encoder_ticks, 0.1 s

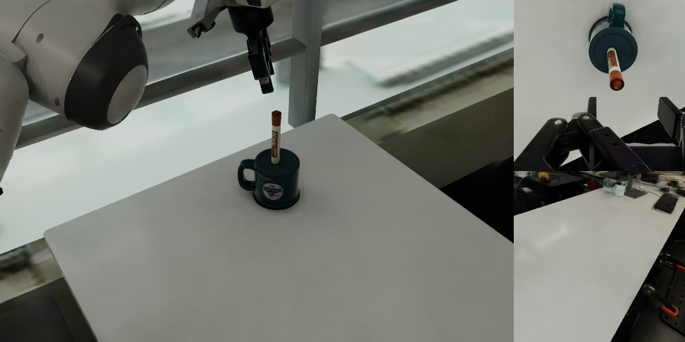R joints 7 40 30 -73 -33 111 76, 688 309 288, 17 -14 -98, 58 81 -1, 61. Camera 119 -518 891, 43 65 -63, 84 -55 0
2130,2499,2386,1219,1675,3312,2913,61

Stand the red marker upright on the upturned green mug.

2129,2496,2386,1212,1673,3315,2915,60
